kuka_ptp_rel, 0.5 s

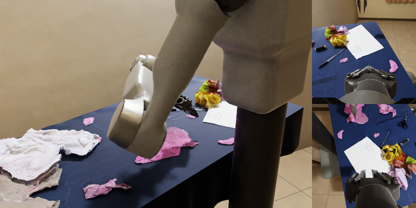R joints 31 -22 -81 117 19 -14 -66, 255 -379 150, 9 37 -93, 97 -25 0, 23. L joints 50 -59 13 -107 11 26 63, 270 -71 71, -11 -73 -67, -99 15 0, 0. Camera -498 880 625, 66 -65 -39, -70 -71 0

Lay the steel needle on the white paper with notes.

R: GRIP(22.0)
L: PTP_REL {A1 -1.20, A2 -3.94, A3 2.48, A4 2.02, A5 1.96, A6 1.79, A7 -1.07}
L: GRIP(0.0)
